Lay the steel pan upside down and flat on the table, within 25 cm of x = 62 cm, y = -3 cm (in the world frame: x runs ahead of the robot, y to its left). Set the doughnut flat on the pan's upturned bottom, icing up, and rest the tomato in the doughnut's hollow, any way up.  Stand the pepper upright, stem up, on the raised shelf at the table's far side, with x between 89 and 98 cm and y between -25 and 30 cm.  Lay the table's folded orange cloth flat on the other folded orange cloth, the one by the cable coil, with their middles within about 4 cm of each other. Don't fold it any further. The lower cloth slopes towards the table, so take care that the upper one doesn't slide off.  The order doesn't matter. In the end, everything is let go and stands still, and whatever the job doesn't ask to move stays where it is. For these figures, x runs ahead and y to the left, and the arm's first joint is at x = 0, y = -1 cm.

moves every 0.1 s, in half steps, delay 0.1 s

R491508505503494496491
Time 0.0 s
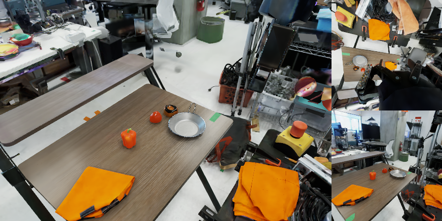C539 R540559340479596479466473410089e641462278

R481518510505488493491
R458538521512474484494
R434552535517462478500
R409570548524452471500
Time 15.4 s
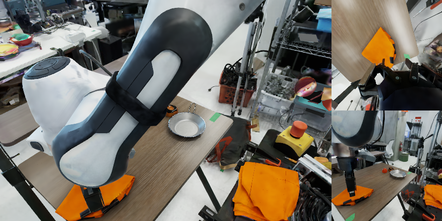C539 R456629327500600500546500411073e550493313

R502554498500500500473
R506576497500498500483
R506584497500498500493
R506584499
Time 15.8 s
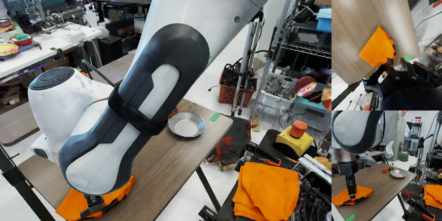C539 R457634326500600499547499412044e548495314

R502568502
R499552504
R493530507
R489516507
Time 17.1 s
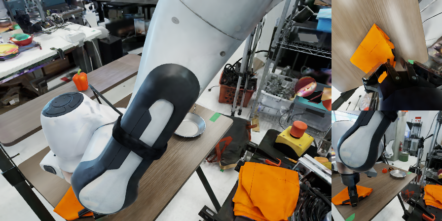C539 R457645326500600500548500412043e545502314

R504506499
R506506499
R506506499
R506506499
R506506499
R506506499
R506506499
R506506499
R506504499500500498460
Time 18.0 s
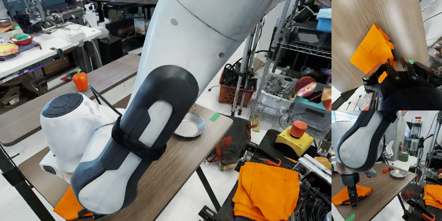C539 R457645327500600500547500412043e544502314

R506502499500500498460
R508504497500500498460
R511506491498500498471
R509488493498498496481
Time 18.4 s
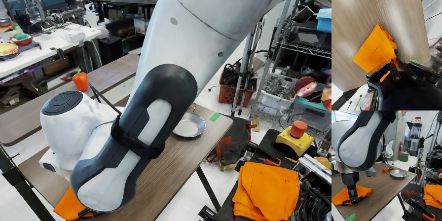C539 R456644328499600501547501412015e544502314

R508470501498498496490
R502428512498498496490
R497386523498496498490
R492342531
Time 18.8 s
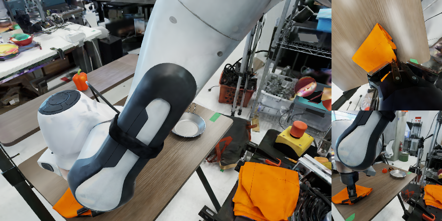C539 R456643328499600501547502412010e545501314

R492312535496494499490
R500298532494492497490
R506296528494490497490
R536310515494478497490
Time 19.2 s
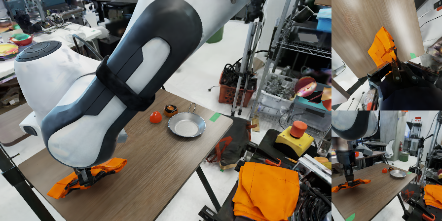C539 R451621336499600503549503413010e551492314

R565326504494468497490
R607360486492454497490
R644388473494444497490
R673412462494438497490
